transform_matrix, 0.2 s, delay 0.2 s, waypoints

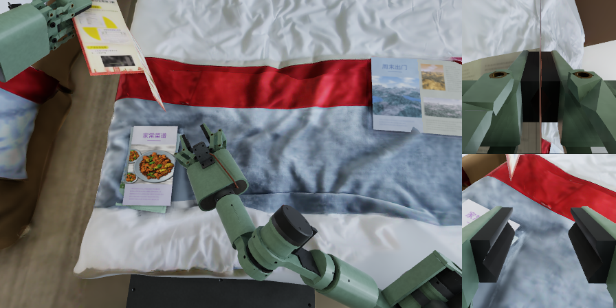R 520 62 115, 75 44 -49, 53 -85 5, 40. L 701 265 305, 85 -34 -39, 22 -45 86, 1. Camera 302 -70 734, 27 7 -96, 7 -100 -6
right matrix: 0.394 0.525 0.754 0.520 0.292 -0.850 0.440 0.062 0.872 0.047 -0.488 0.115; gripper: 0.040
left matrix: 0.473 0.216 0.854 0.701 0.823 -0.454 -0.341 0.265 0.314 0.864 -0.393 0.305; gripper: 0.001

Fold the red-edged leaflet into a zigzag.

right matrix: 0.250 0.432 0.867 0.561 0.257 -0.892 0.370 0.115 0.933 0.130 -0.334 0.119; gripper: 0.042
left matrix: 0.473 0.221 0.853 0.701 0.823 -0.457 -0.338 0.267 0.315 0.862 -0.398 0.303; gripper: 0.000
